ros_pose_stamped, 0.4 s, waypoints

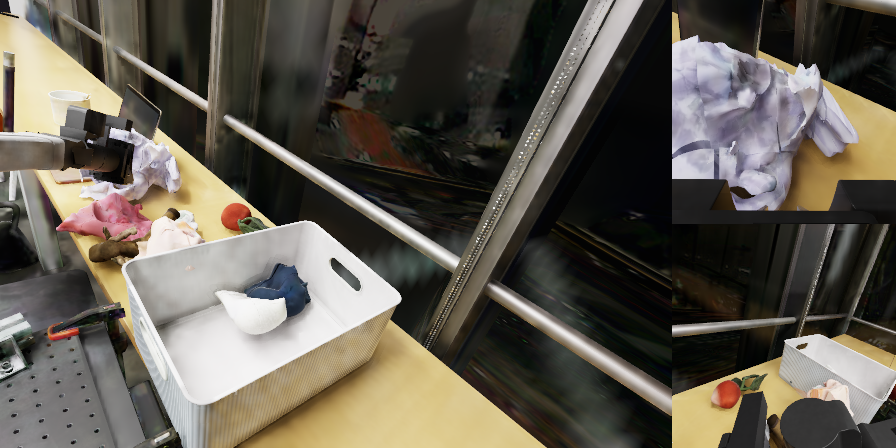R 445 548 91, 60 67 -43, 75 -66 1, 25. Camera 281 -387 560, 62 62 -49, 77 -60 22
pose: {position: {x: 0.4451, y: 0.5484, z: 0.0912}, orientation: {x: -0.771, y: -0.348, z: -0.487, w: 0.216}}
gripper: {position: 0.0250}

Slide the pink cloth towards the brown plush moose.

pose: {position: {x: 0.4550, y: 0.5615, z: 0.0537}, orientation: {x: -0.758, y: -0.346, z: -0.504, w: 0.227}}
